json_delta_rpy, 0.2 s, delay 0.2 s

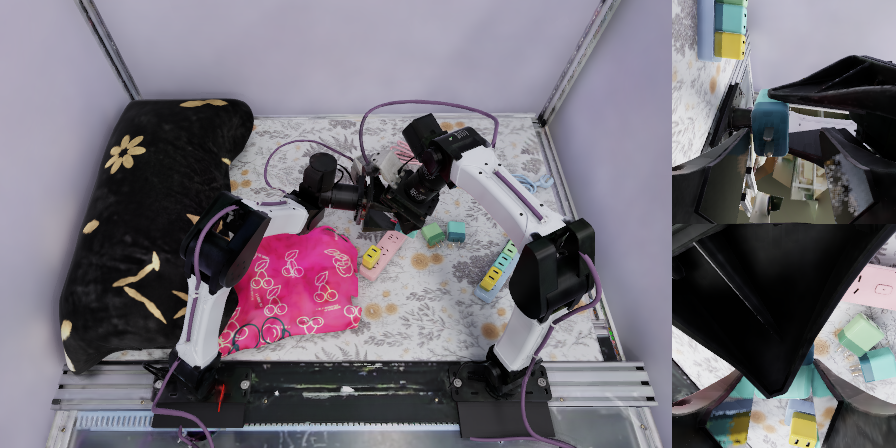R 302 -126 167, 8 37 -92, 88 -46 -11, 41. L 315 -104 166, -7 -99 -13, 8 -13 99, 56. Camera -178 19 964, 51 1 -86, 0 -100 -1

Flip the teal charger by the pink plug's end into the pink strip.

{"right": {"position": {"x": 0.0, "y": -0.4, "z": -0.4}, "grip": 0.30}}
